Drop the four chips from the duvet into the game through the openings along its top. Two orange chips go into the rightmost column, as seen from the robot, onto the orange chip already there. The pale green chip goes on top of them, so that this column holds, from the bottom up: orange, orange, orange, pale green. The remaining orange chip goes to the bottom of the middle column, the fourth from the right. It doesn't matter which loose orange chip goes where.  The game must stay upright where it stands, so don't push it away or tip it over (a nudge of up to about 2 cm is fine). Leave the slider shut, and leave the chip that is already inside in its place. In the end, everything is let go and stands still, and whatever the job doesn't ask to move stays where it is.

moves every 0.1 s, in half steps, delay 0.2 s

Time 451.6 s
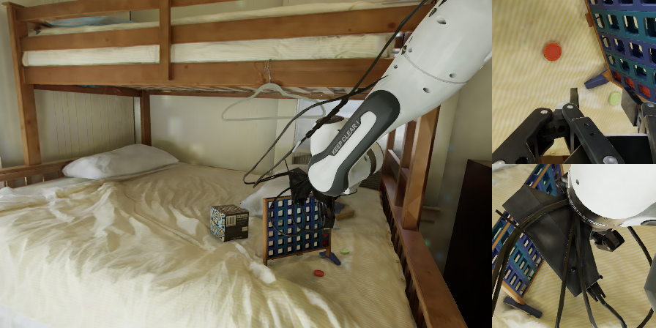C511 R561587448516593532499468595048e589466334

R488558483487458458500
R488558485487458458500
R491560488484458457500
R495558491485460459500
R499542496488470468500
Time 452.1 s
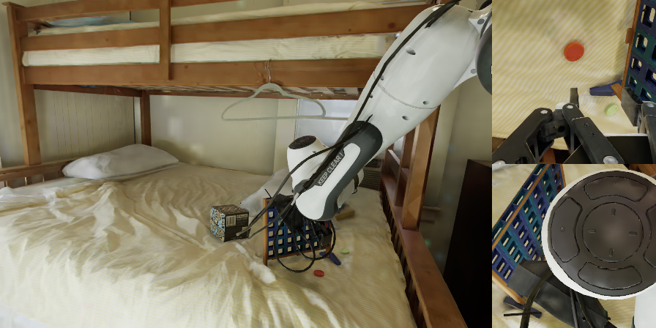C511 R558598444531589533467478592048e580474333

R504538501490474472500
R508532504491476476500
R508530504489478476500
R508526504491482480500
R507518502492488484500
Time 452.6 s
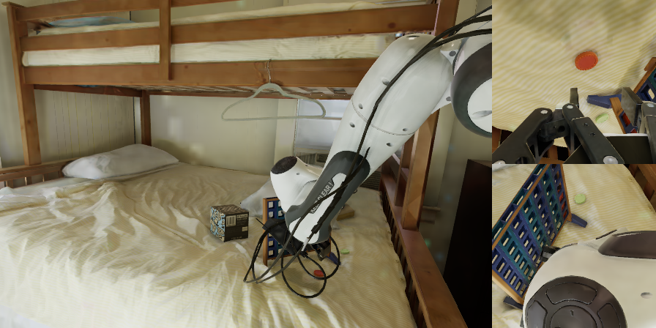C511 R557606443541584536447490584048e573482333

R507516502492486484500
R509514501491484482500
R509516501491482480500
R511518500490482478500
R509516501489486483500
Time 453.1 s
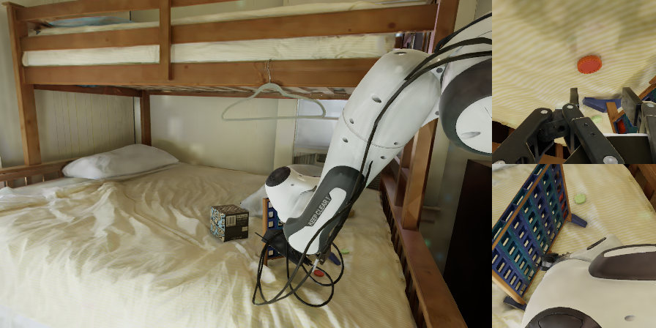C511 R557610443545581538438497578048e570486333

R506510500491490488500
R506504500493494492500
R506500500494498496500
R506498498494498496500
R506498498494500496500
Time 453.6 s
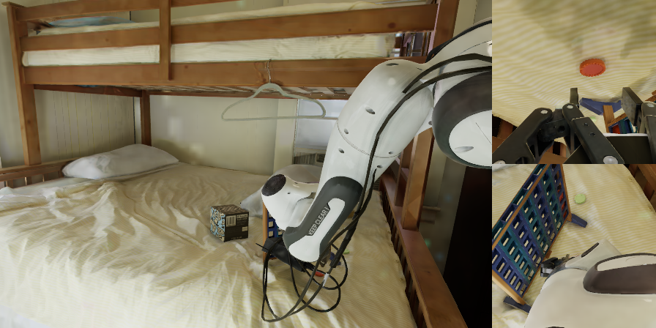C511 R558612444548578540433503574048e569489333

R505500496
R502500495
R501498496
R500498494
R498498494
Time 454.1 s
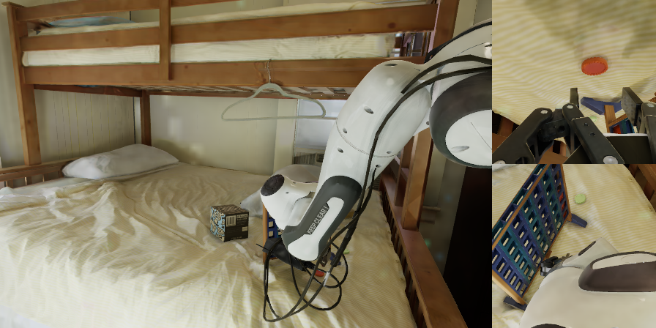C511 R559612444549578539433506574048e569489334

R498498494
R501496496
R501496497
hold
hold
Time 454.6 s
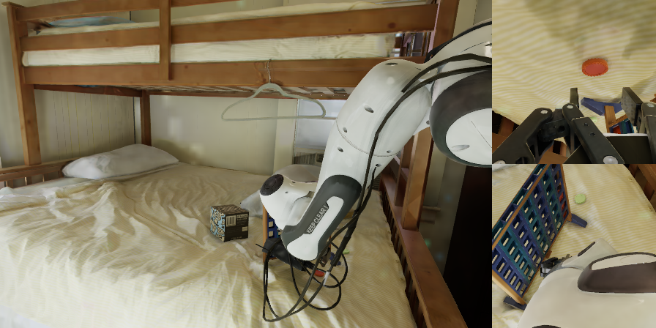C511 R558612444549578538433507574048e569489335

hold
R503502497
R503502497
R503502497
hold
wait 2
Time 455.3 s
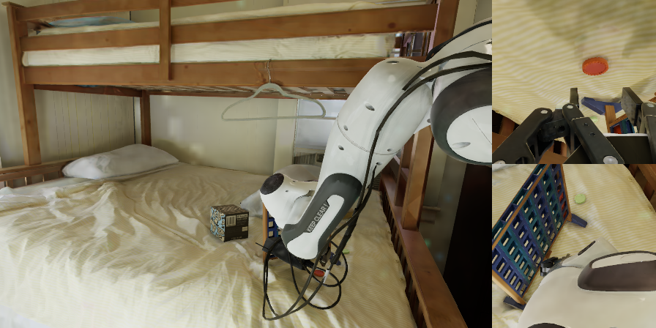C511 R558612444549578538433507574048e569488335

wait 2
R501516504
R506530506
R508540510
R508544516
R505536519
R506534521
